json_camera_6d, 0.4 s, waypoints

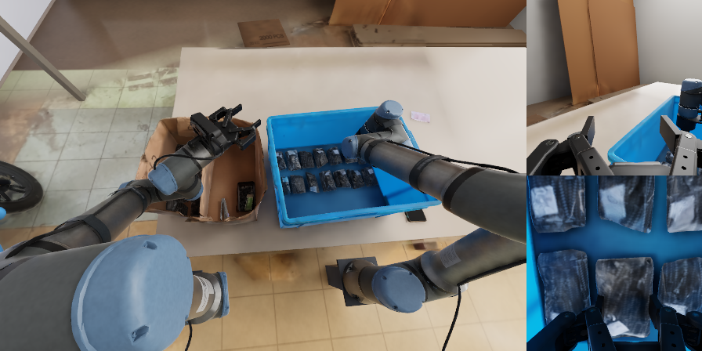R 422 -108 933, -4 38 92, -99 10 -9, 48. L -40 -183 571, 69 -65 31, 72 65 -25, 75. Camera 831, 4 -39 -92
{"right": {"position": [0.422, -0.108, 0.933], "rotation": [0.127, 0.918, -0.375, -0.991, 0.101, -0.088], "gripper": 0.048}, "left": {"position": [-0.040, -0.183, 0.571], "rotation": [0.040, -0.396, -0.917, 0.720, 0.647, -0.248], "gripper": 0.075}}

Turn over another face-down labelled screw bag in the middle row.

{"right": {"position": [0.423, -0.103, 0.942], "rotation": [0.127, 0.916, -0.380, -0.991, 0.101, -0.088], "gripper": 0.063}, "left": {"position": [-0.040, -0.183, 0.570], "rotation": [0.040, -0.397, -0.917, 0.721, 0.646, -0.249], "gripper": 0.074}}
